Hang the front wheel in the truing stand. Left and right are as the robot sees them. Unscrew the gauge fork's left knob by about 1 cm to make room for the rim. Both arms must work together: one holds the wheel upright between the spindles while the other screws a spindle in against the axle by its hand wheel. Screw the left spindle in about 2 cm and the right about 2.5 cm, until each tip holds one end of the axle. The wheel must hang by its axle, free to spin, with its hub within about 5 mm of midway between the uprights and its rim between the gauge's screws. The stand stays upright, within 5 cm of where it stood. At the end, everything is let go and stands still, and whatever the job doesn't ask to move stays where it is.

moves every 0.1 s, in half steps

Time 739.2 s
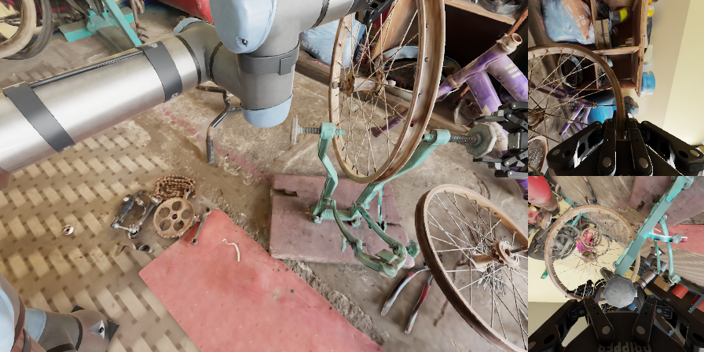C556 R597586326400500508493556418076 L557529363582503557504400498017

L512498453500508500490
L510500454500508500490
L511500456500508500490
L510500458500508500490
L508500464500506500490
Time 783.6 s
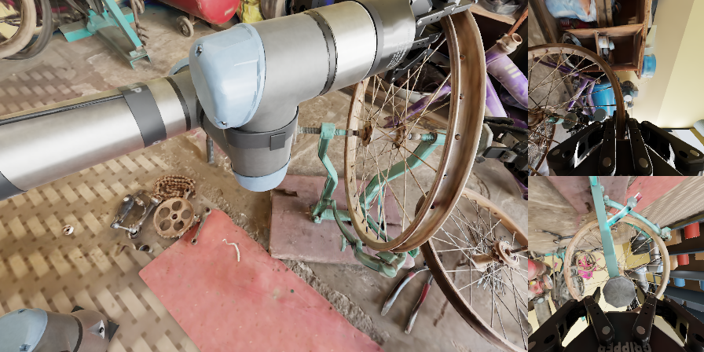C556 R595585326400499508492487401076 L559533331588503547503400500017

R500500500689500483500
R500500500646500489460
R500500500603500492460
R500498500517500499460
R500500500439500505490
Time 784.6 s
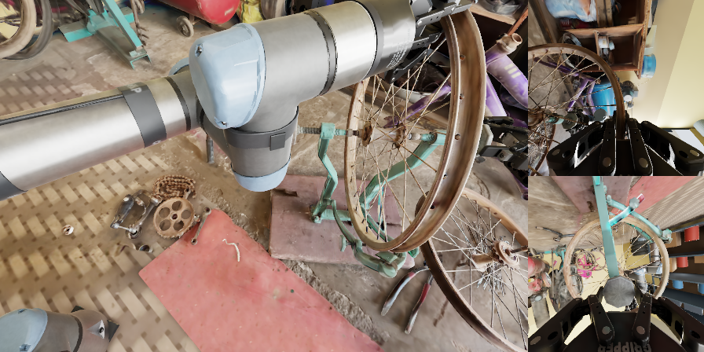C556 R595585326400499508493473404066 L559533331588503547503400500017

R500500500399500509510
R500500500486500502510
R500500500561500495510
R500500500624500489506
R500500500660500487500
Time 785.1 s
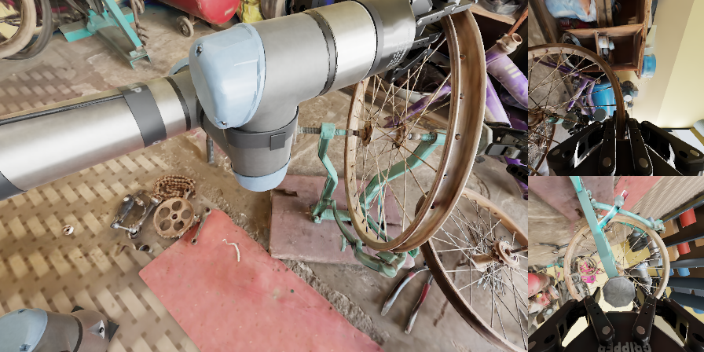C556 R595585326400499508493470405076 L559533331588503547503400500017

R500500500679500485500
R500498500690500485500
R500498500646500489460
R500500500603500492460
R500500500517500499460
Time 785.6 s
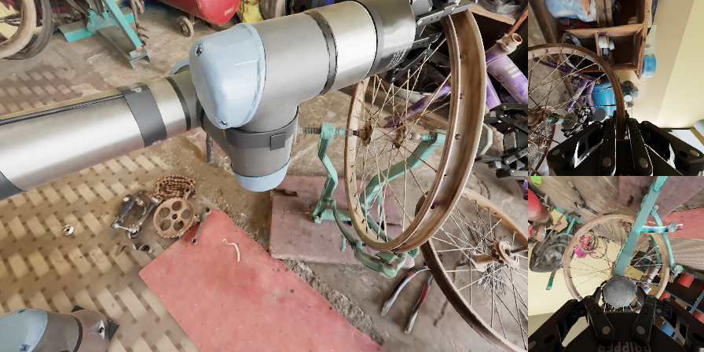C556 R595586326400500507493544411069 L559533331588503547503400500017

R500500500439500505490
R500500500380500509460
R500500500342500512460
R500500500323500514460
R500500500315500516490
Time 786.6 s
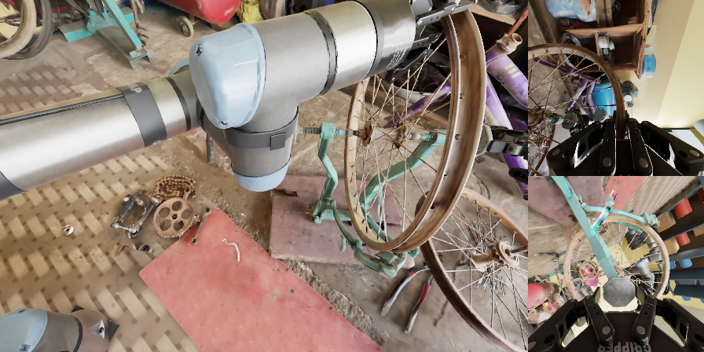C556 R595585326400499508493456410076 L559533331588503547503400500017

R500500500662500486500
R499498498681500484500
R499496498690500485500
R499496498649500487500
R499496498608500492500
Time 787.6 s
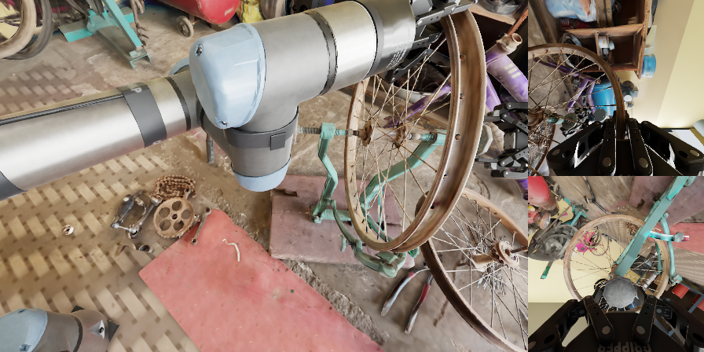C556 R595586326400500508494556417076 L559533331588503547503400500017

R499500498497500499460
R499498498450500505460
R499498498401500508490
R500498500359500512460
R500498500330500515460
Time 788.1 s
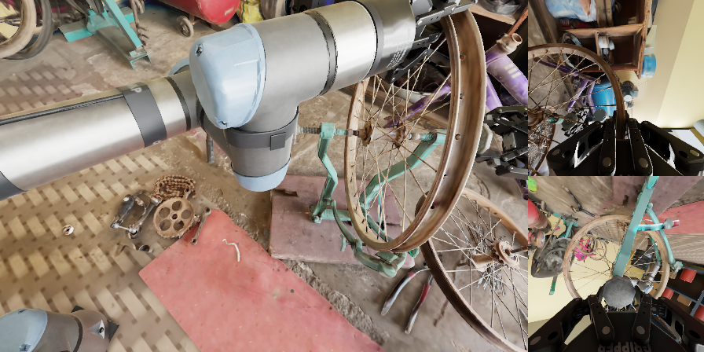C556 R595586326400500508493527404066 L559533331588503547503400500017

R500498500317500515460
R500498500308500516490
R500498500354500511514
R500498500397500508510
R500498500483500501510
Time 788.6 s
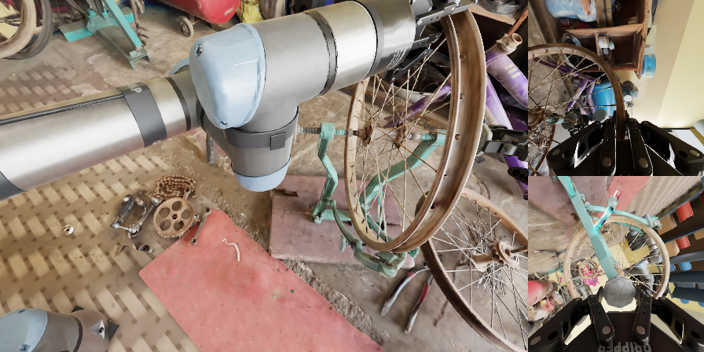C556 R595585326400499508493451413068 L559533331588503547503400500017

R500498500561500495510
R500498500622500490506
R500500500658500488500
R500500500677500486500
R501500502685500484500
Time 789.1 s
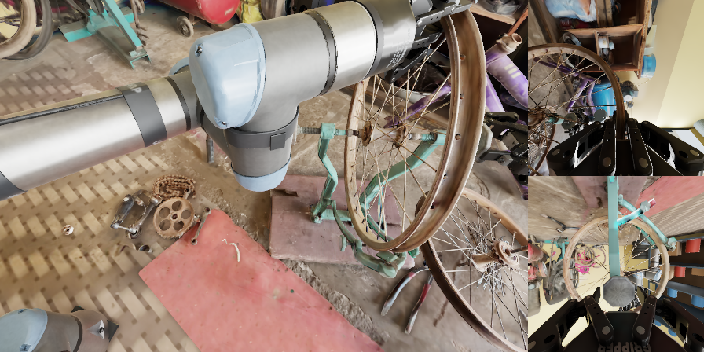C556 R595585326400500508492505400076 L559533331588503547503400500017

R501500502643500488460
R501500502599500492460
R500500500513500499460
R500500500435500507490
R500500500376500511460
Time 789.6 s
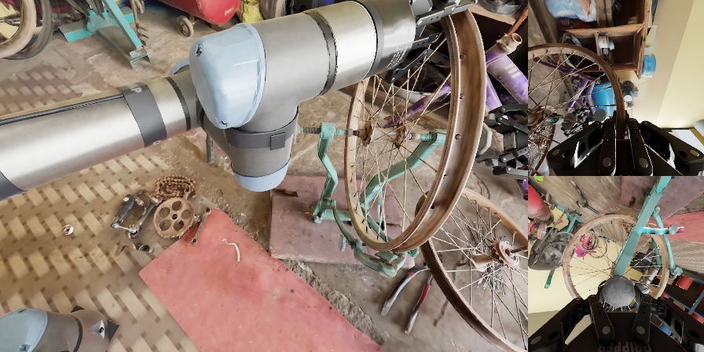C556 R595586326400500508493539408065 L559533331588503547503400500017

R500500500338500514460
R500500500321500515460
R500500500310500515490
R500500500354500511514
R498500501398500507511
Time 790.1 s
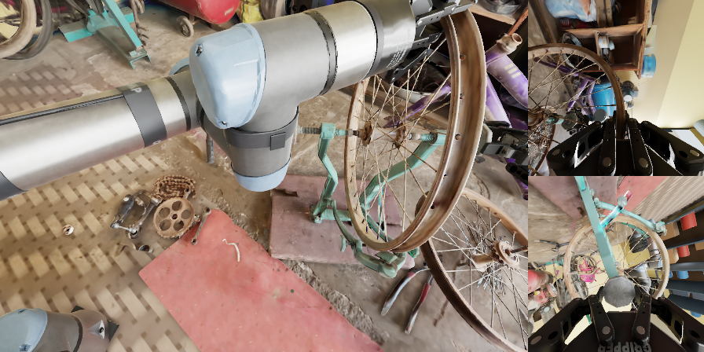C556 R595585326400500508493460409065 L559533331588503547503400500017

R498500501483500501511
R500500500561500495511
R500500500622500490507
R501500502658500488500
R501500502677500486500
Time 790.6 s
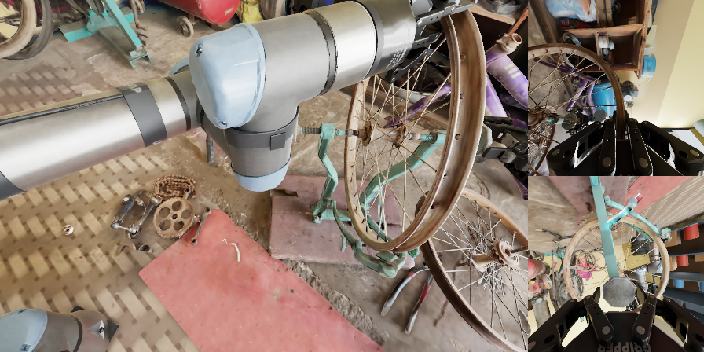C556 R595585326400500508492488401076 L559533331588503547503400500017

R501500502686500486500
R501500502644500489460
R501502502600500493460
R501502502515500500460
R501502502437500506490
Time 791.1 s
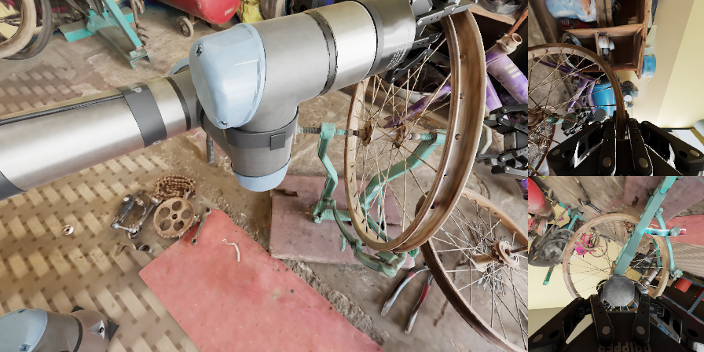C556 R595585326400500507493547412061 L559533331588503547503400500017

R501502502376500511460
R501502502337500512460
R501502502318500514460
R501502502310500515490
R501502502352500512515
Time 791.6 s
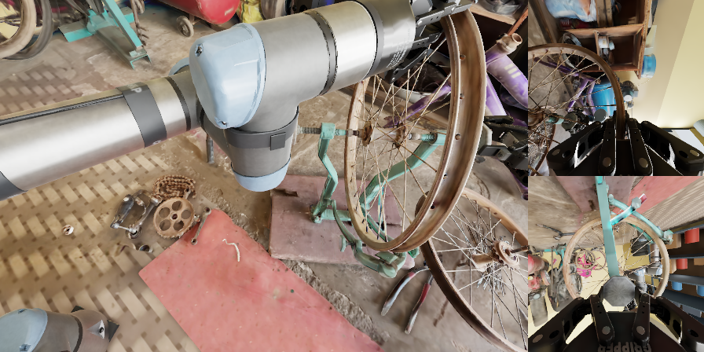C556 R595585326400500508493476403062 L559533331588503547503400500017

R500502500393500510515
R500502500479500503515
R500502500557500495515
R501502502620500489510
R501502502658500488500
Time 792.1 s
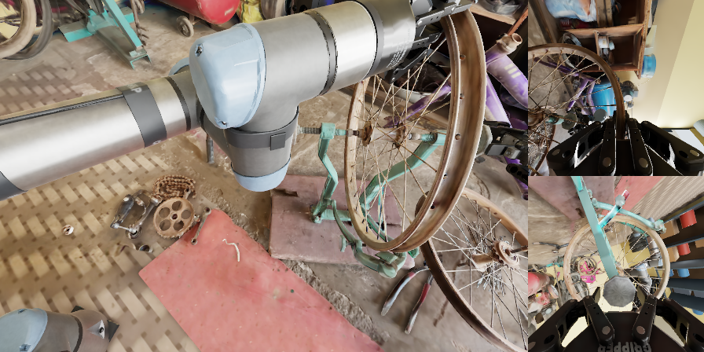C556 R595585326400499508493463407077 L559533331588503547503400500017

R500500500677500486500
R500500500685500484500
R500500500648500488500
R500500500608500492500
R500500500567500495500
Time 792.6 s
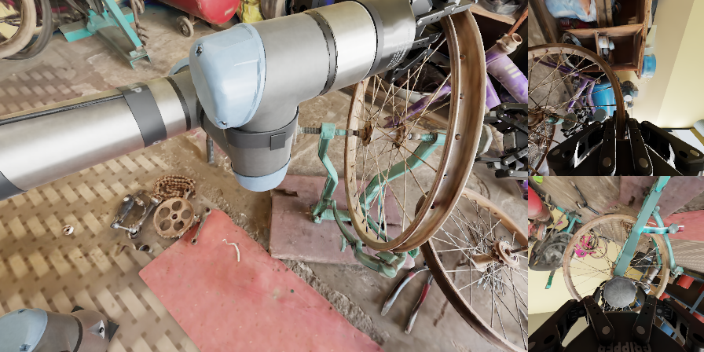C556 R595586326400500508493547412077 L559533331588503547503400500017

R500500500536500497500
R501500502517500499500
R501500502504500500460 L498500501
R501500502496500502460
R501502502447500504460
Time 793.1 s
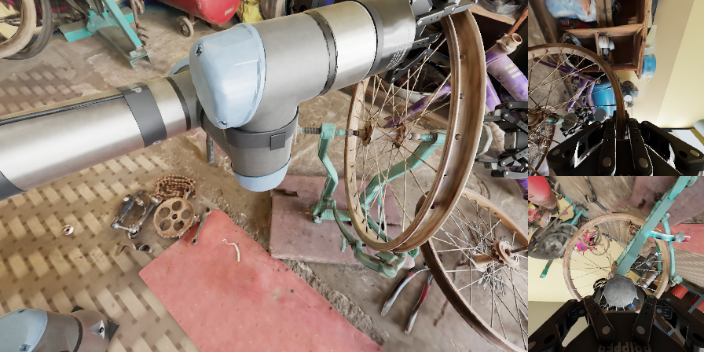C556 R595585326400500507494556418071 L559533331588503547503400500017

R501504502398500507490
R499502503356500511460
R499502503329500514460
R498504501315500516460
R498504501307500517490
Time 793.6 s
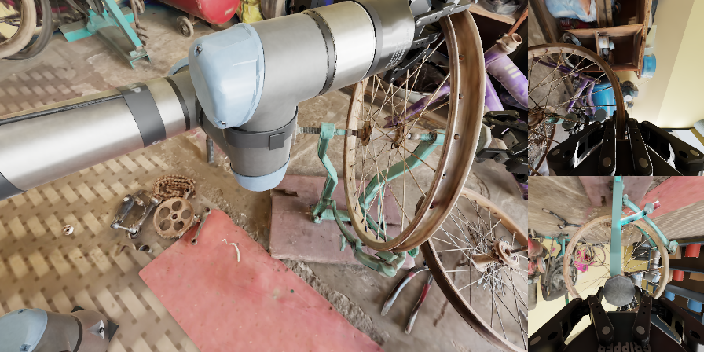C556 R595585326400500508492494400066 L559533331588503547503400500017

R498504501348500512514
R498502501393500510510
R498502501479500503510
R498502501559500494510
R500502500620500489506
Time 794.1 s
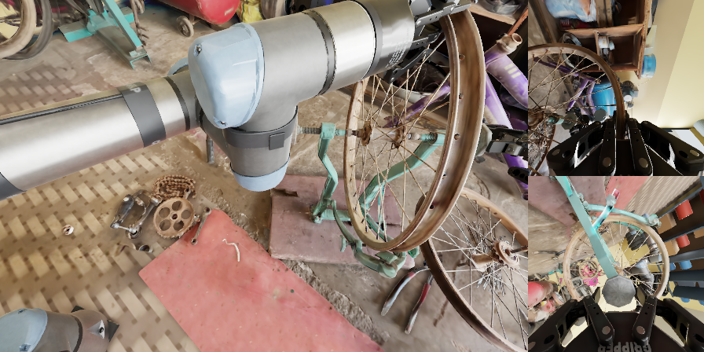C556 R595585326400499508493458409076 L559533331588503547503400500017

R501502502657500486500
R500500500677500486500
R501498497685500484500
R501498497639500489460
R501500497597500492460
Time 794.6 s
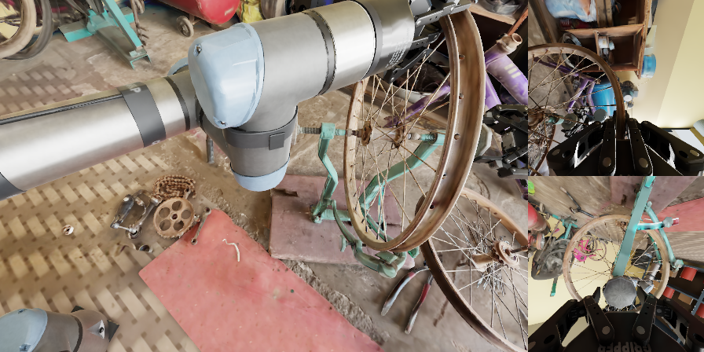C556 R595586326400500508493538408076 L559533331588503547503400500017

R500500500509500500460
R500500500433500505490
R501500502373500510460
R501500502337500512460
R501500502318500514460
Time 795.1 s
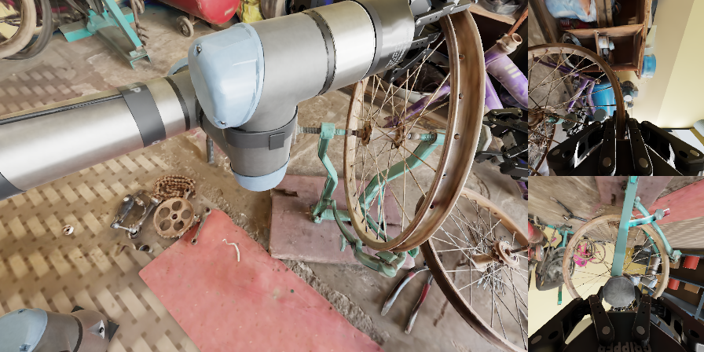C556 R595585326400500507493510401064 L559533331588503547503400500017

R501500502310500515490
R501500502351502513514
R501500502393502510512
R500500500479502503512
R500500500557500495512
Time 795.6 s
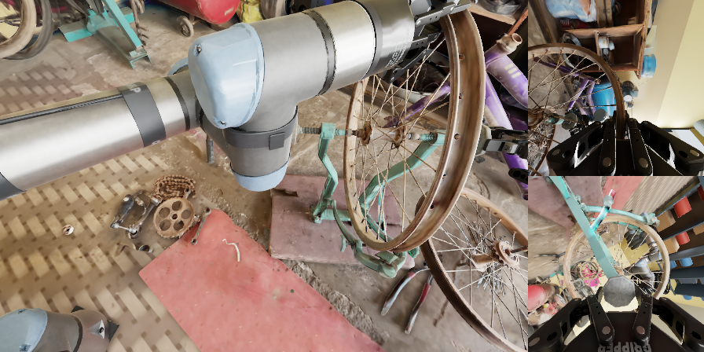C556 R595585326400499508493451413072 L559533331588503547503400500017

R500500500620500489508
R500500500657500486500
R500500500677500486500
R499500498685500484500
R499500498641500488460
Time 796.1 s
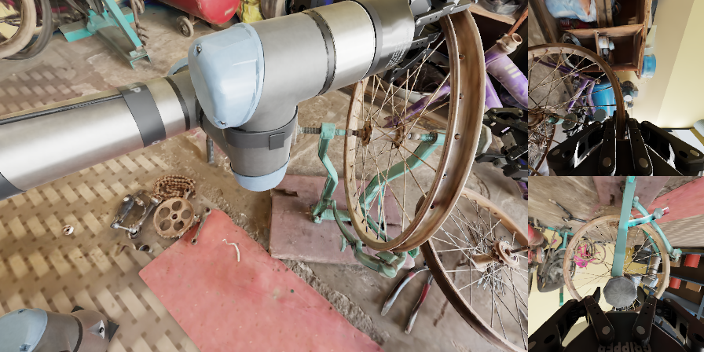C556 R595586326400500508493524403076 L559533331588503547503400500017

R500500500597500492460
R500500500511500500460
R500500500433500505490
R500500500374500511460
R500500500338500514460
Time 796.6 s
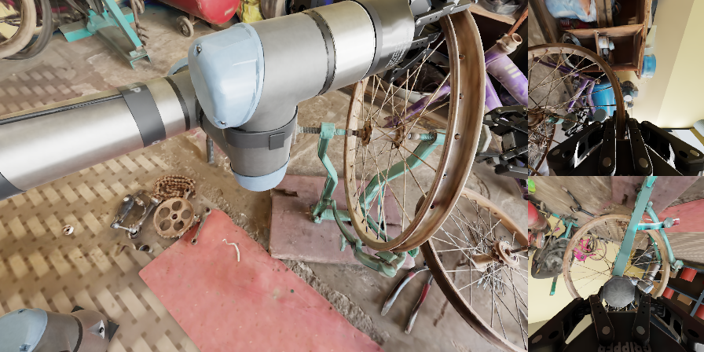C556 R595585326400500508493526404063 L559533331588503547503400500017

R500500500319500516460
R500500500310500515490
R500500500354500511514
R500500500397500508514
R500500500481500502514
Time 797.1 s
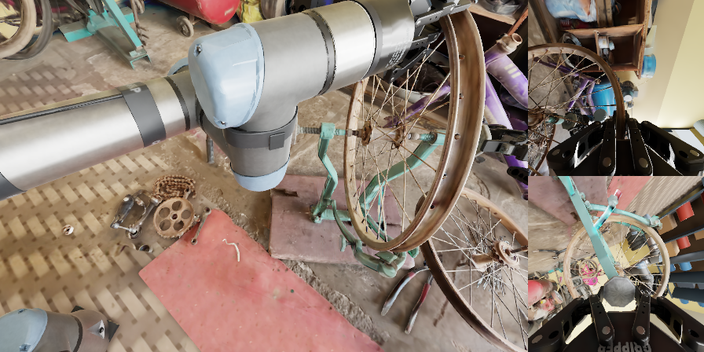C556 R595585326400499508493452413065 L559533331588503547503400500017

R500500500559500494514
R500500500620500489509
R500500500658500488500
R500498500677500486500
R499498498685500484500
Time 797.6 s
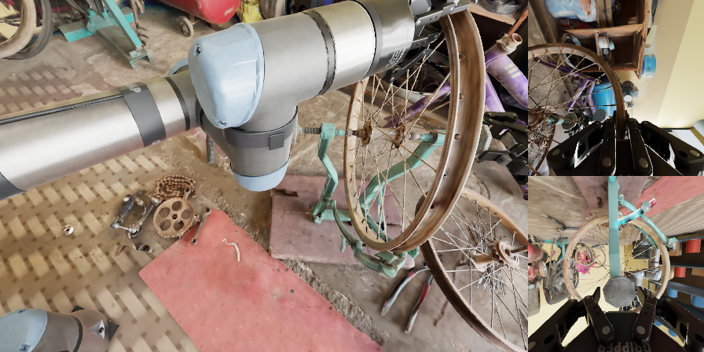C556 R595585326400500508492506400076 L559533331588503547503400500017

R500500500646500489500
R500502500605500491500
R500502500566500495500
R500502500534500498500
R500502500514500498500
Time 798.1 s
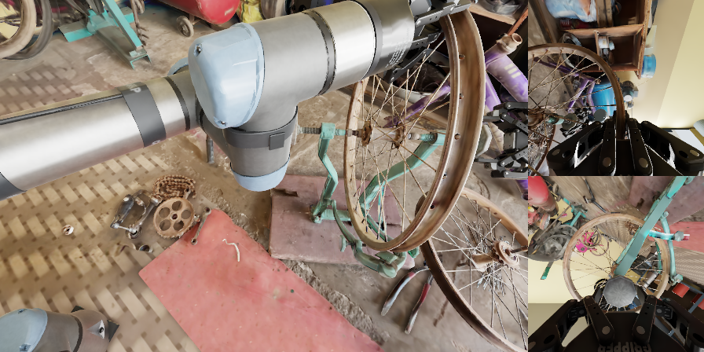C556 R595585326400500508494555417076 L559533331588503547503400500017

R501502502502500499460 L498500501
R501502502496500500460
R500500500445500504460
R500498500399500509490
R500498500357500512460
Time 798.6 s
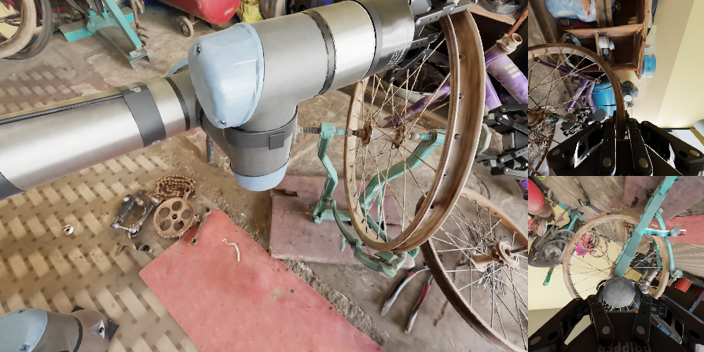C556 R595586326400500507493542409066 L559533331588503547503400500017

R500498500329500514460
R500498500317500515460
R498498501308500516490
R498498501352500512514
R500498500395500509510
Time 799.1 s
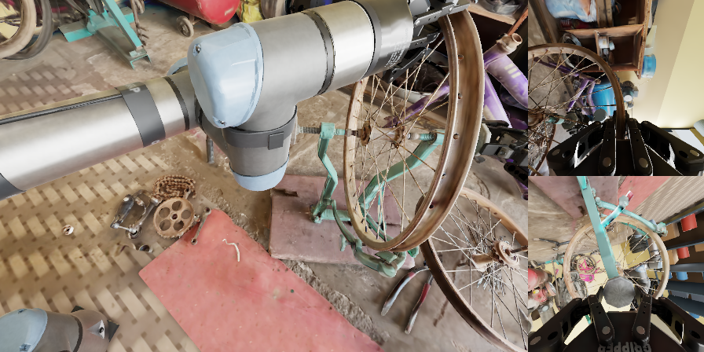C556 R595585326400499508493462408066 L558533331588503547503400500017

R500498500479500503510
R500498500557500495510
R500498500620500489506
R500500500656502487500
R500500500677502486500
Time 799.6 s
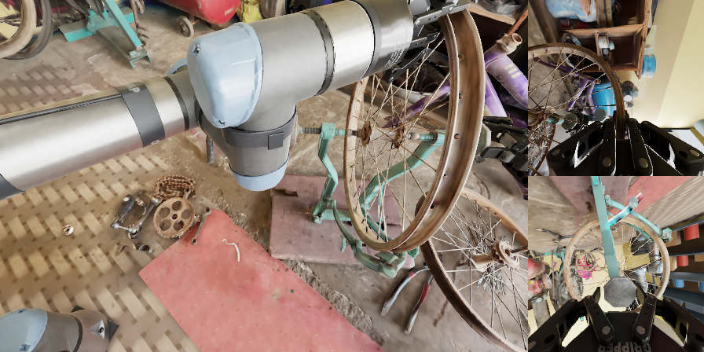C556 R595586326400500508493488401076 L558533331588503547503400500017

R499498498685502484500
R500498500641500488460
R500498500599500492460
R500498500513500499460
R499498498437500506490
